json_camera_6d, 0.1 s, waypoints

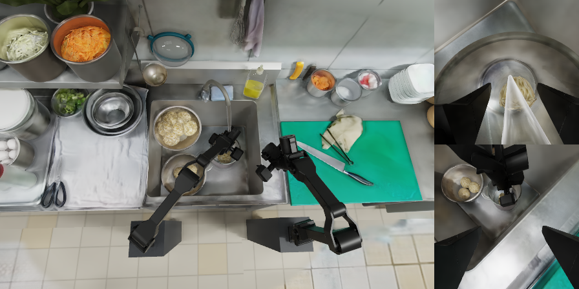R 207 64 1061, -39 -3 92, 68 -68 26, 86. L 54 17 1359, 13 6 99, 83 54 -14, 66. Camera 1403, 5 -30 -95
{"right": {"position": [0.207, 0.064, 1.061], "rotation": [-0.618, -0.732, -0.286, 0.685, -0.680, 0.262], "gripper": 0.086}, "left": {"position": [0.054, 0.017, 1.359], "rotation": [0.538, -0.843, -0.022, 0.832, 0.535, -0.144], "gripper": 0.066}}

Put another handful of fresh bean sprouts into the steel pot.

{"right": {"position": [0.207, 0.063, 1.061], "rotation": [-0.619, -0.727, -0.298, 0.682, -0.685, 0.255], "gripper": 0.086}, "left": {"position": [0.056, 0.001, 1.305], "rotation": [0.539, -0.842, -0.017, 0.832, 0.536, -0.143], "gripper": 0.065}}
